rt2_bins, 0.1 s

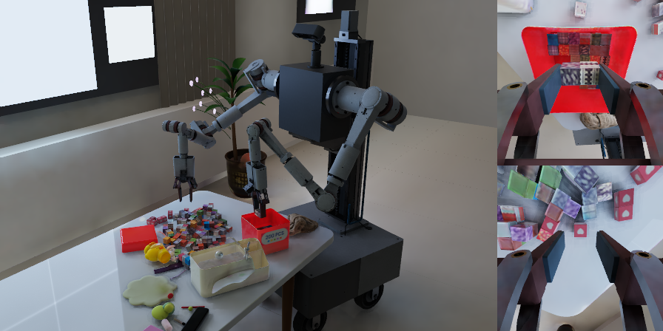R 498 -239 72, 0 0 -100, 80 -60 0, 37. L 399 175 146, -9 1 -100, -9 -100 0, 39. Camera 1330 1483 915, -52 -78 -34, -83 56 0

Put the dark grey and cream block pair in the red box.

0 128 128 128 128 128 128 132 127 128 124 128 128 128 140
